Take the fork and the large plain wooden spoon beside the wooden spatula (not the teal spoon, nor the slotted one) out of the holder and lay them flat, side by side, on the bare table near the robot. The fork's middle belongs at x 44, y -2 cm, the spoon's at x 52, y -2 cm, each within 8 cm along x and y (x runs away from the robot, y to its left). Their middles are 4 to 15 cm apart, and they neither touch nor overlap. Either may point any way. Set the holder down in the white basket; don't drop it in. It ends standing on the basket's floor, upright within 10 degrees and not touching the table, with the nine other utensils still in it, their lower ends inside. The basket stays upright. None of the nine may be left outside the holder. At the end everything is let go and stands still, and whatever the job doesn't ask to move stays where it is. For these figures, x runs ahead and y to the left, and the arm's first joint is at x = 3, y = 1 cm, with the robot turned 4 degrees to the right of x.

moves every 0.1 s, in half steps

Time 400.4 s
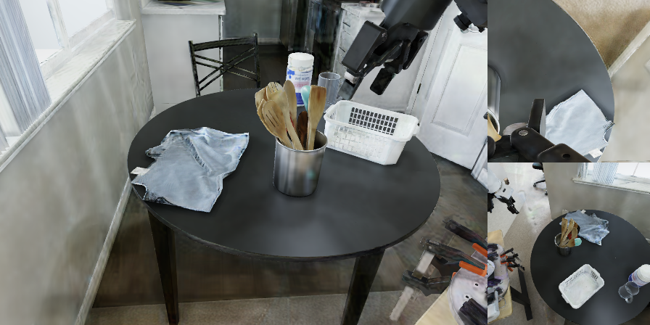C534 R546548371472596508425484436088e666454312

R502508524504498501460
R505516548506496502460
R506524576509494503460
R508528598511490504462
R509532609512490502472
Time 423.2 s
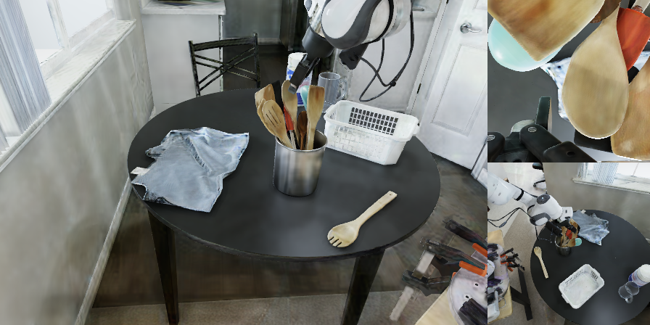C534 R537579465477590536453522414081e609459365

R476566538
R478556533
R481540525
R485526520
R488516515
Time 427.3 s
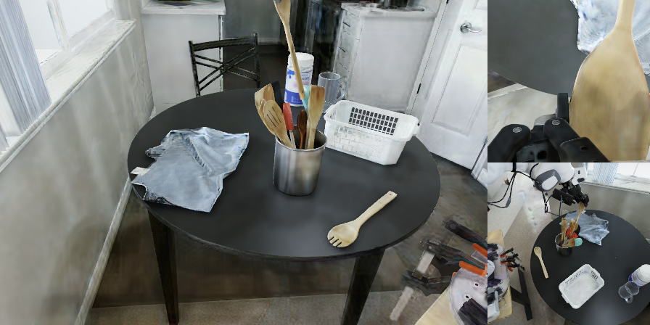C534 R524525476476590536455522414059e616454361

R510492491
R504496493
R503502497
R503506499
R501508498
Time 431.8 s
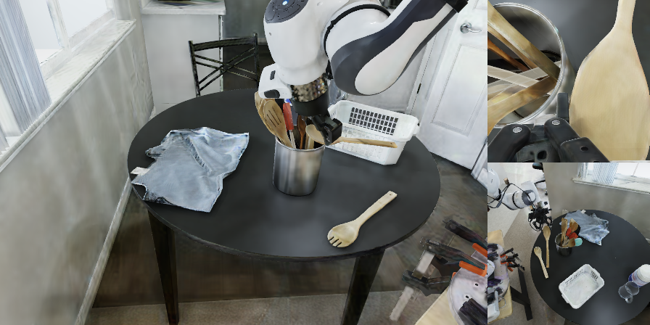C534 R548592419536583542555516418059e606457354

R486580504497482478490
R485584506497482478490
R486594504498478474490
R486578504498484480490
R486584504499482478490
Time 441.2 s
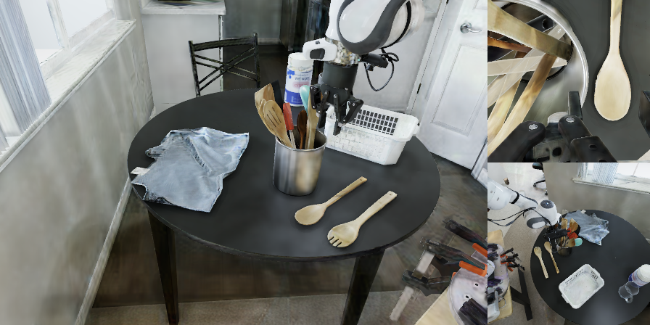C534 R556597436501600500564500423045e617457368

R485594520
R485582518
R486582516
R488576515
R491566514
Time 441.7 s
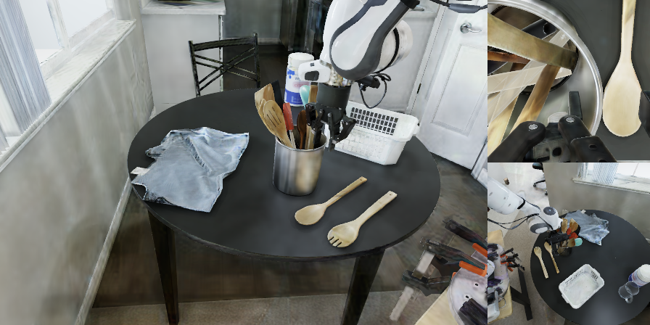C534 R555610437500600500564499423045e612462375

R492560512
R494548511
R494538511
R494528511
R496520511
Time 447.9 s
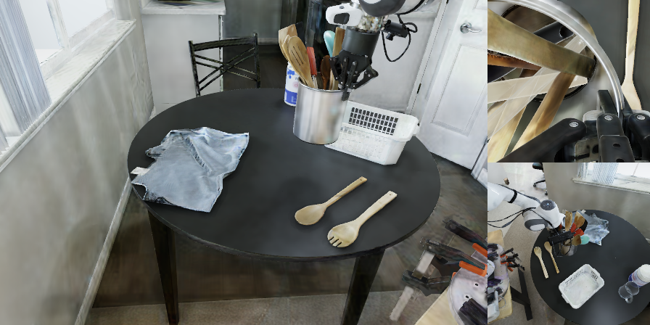C534 R568580452495600507564508423005e626452363

R576466543
R576468543
R578470544
R578474544
R577478546
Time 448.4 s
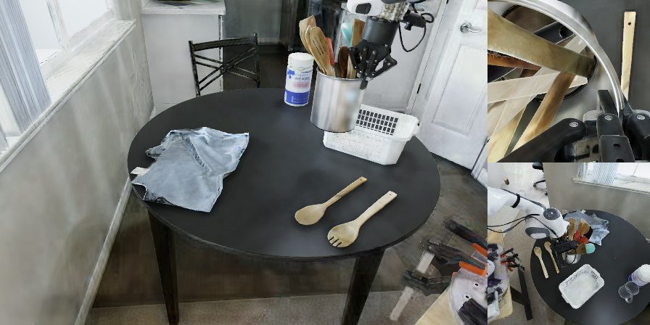C534 R582577463495600507564508424005e629452365

R577482548
R574486549
R573492553
R572498554
R572502556
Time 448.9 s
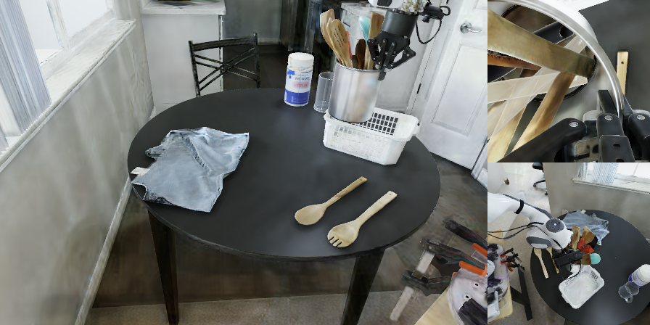C534 R597574473495600508564509424005e631453368

R572506556
R572508556
R572510556
R568510555
R561510551
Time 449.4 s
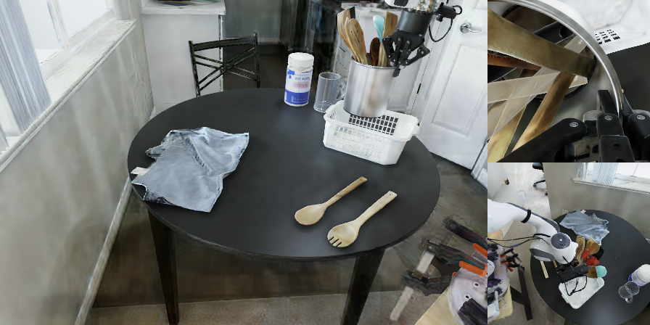C534 R611576484496600508564509424005e633456374

R551510543
R539510535
R529508525
R523506519
R518504515
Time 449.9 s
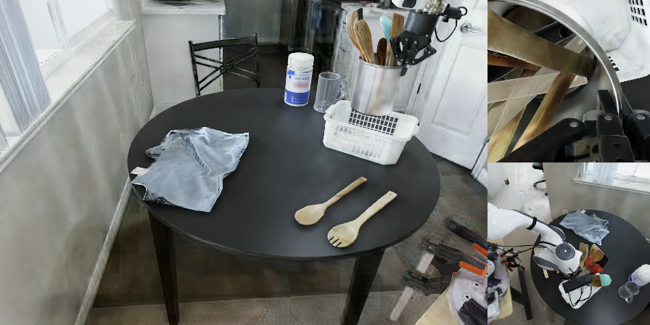C534 R618577491496600508564508424005e633459380

R516502510
R514502509
R514502507
R514502507
R515502505
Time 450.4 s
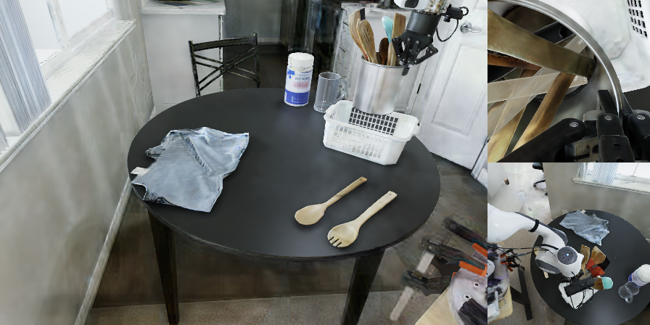C534 R621578494496600508564508424005e634460382

R510502501
R505502498
R502500494
R501500492
R500498494
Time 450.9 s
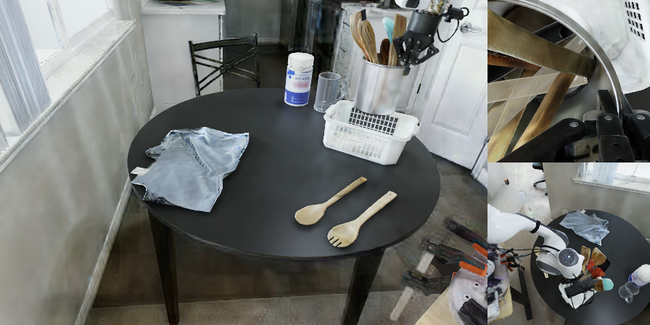C534 R622578494496600506564507424005e634460383

hold
hold
hold
hold
hold
R497526501
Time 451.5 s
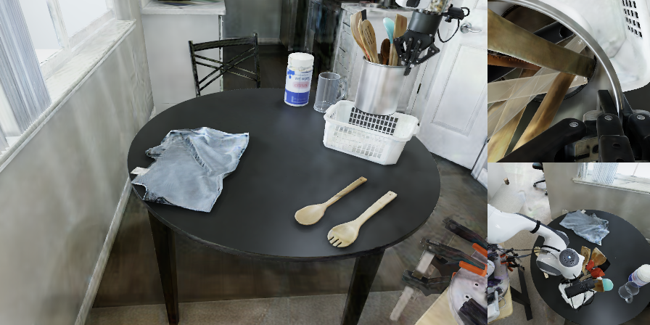C534 R622578493496600505564507423005e634461383

R496552501
R497578503
R498598506
R500588506
R498590506
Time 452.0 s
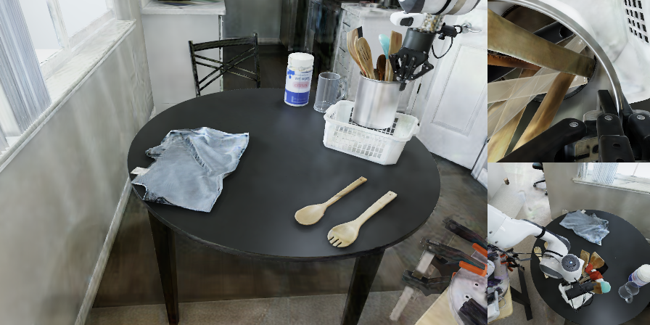C534 R622591493496600503564505423005e632465389

R497588503
R496572505506500502495
R497568503506500502495
R497560503506500502495
R499554504506500502495
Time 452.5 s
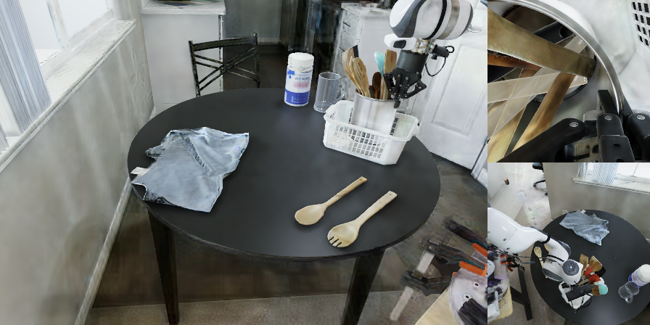C534 R622605493497600503564504423005e630471395

R499546504506500502495
R499538504506500502495
R499530504505500504495
R498524506505500504495
R500522506505500504495
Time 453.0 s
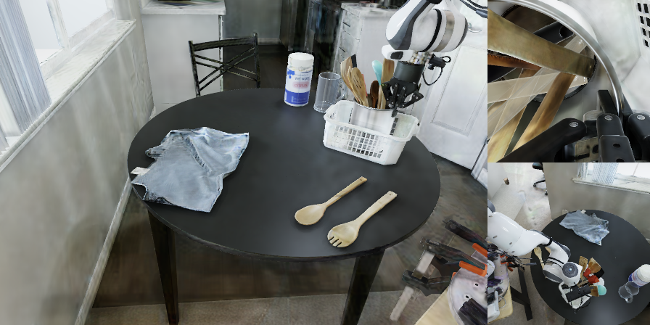C534 R622612493497600503564505423005e630474398

R500520506
R498520506
R498520506
R496514505
R496508505
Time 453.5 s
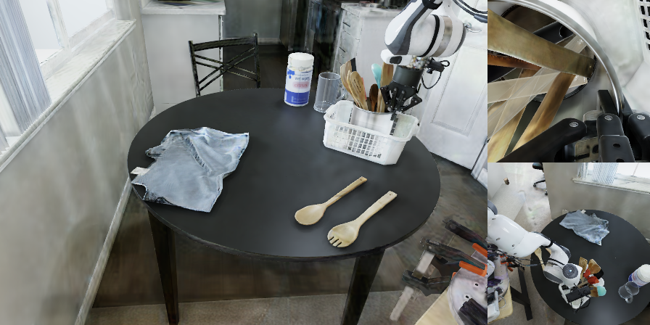C534 R622615493497600503564505423005e630476399

R497504503
R497504503
R499504502
hold
hold
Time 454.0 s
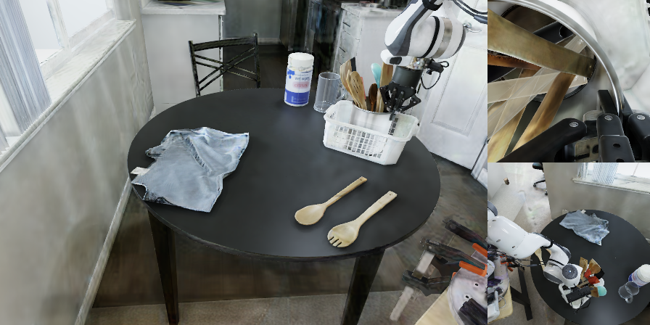C534 R622615494495600505564507423005e631476400

R502500494
R500500494
R498500493
R498498493
R498498493
R498498493
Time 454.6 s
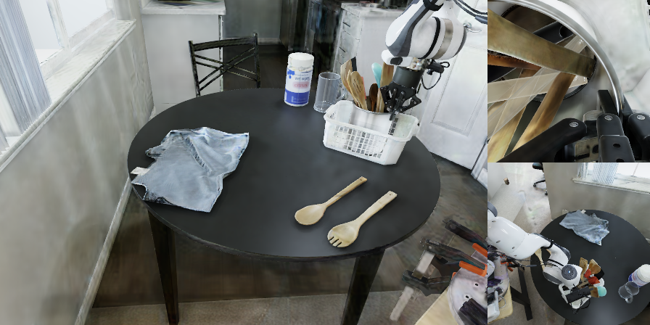C534 R622615494495600506564508423005e631476400

R498498493498500499535
R498496493498500499535
R500496494498500499533
R503502491496500499525
R506490487496500499516
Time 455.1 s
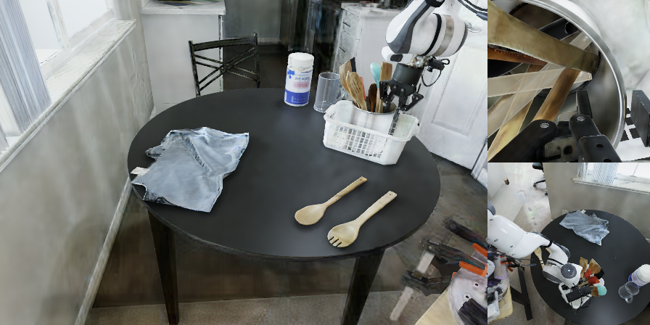C534 R621613495495600507564509424037e632474398

R506472487496500499507
R512438483496500499540
R519410477494500498540
R533392459495500496540
R547386444495500496536
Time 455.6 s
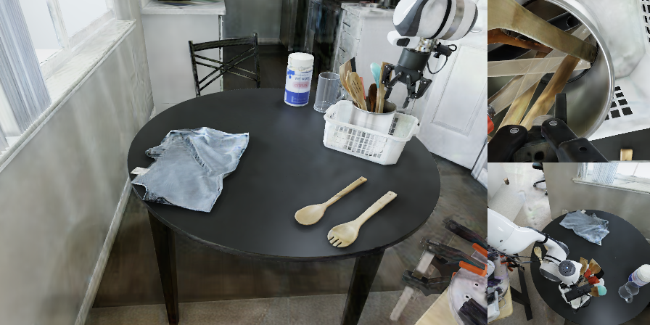C534 R622600493494599508564510424066e633468392

R554394434495500496527
R556404428493500496518
R549428437493500496509
R542448447495498496500
R529474464495498496500
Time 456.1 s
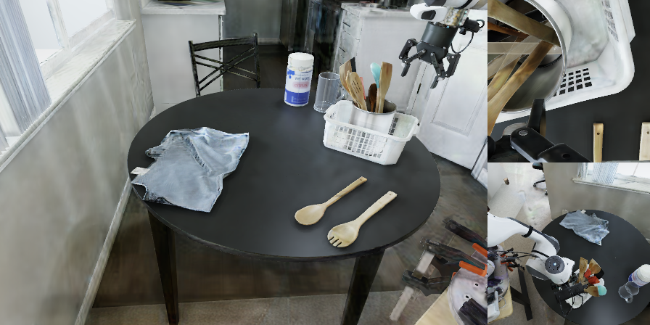C534 R629583485494599508563510423088e637457378

R523494476495498496500
R517504487493498496500
R515510493493498496500
R516510497493498496500
R515508499495498496500
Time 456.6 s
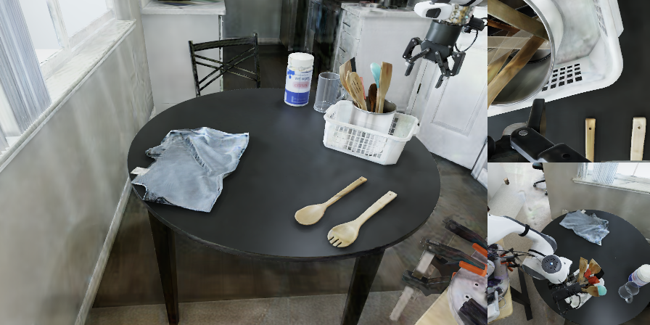C534 R630582482494600507564509424088e638456375

R514506503
R509506505
R504504506
R501504509
R499504508
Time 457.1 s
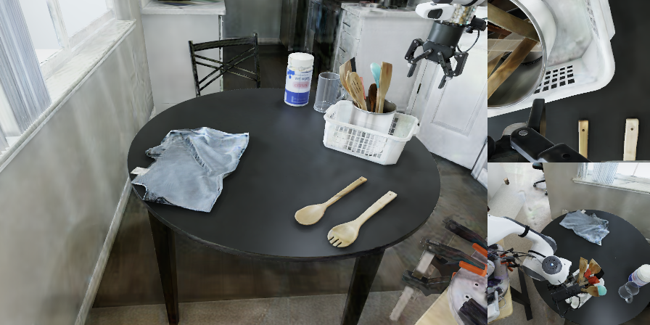C534 R631582481495600506564507424088e638456376

R499504508
R500504506
hold
hold
hold
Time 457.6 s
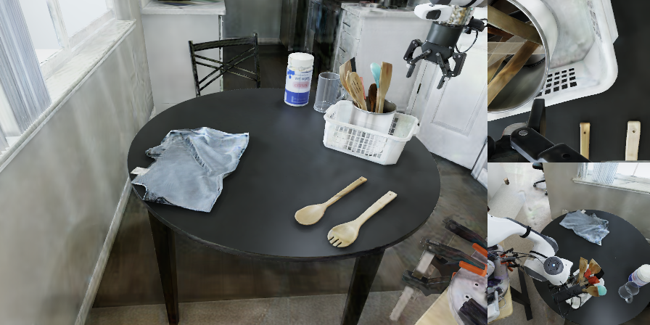C534 R631583482495600506564507424088e638457377

hold
hold
hold
hold
hold
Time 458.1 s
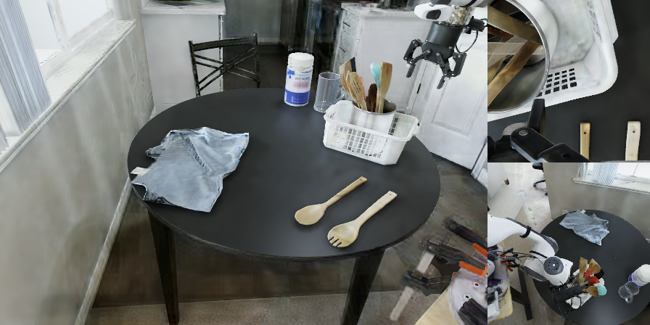C534 R631583482495600506564507424088e638457377

hold
hold
hold
hold
hold
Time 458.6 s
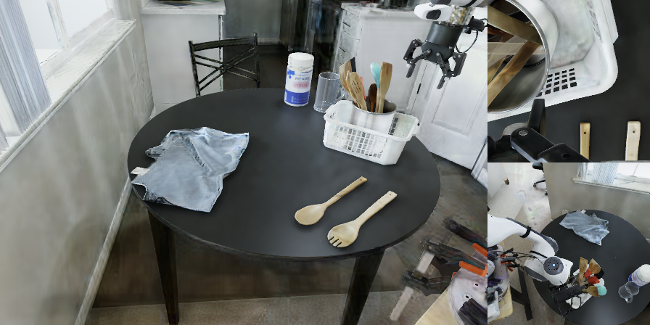C534 R631583482495600506564507424088e638457377

done
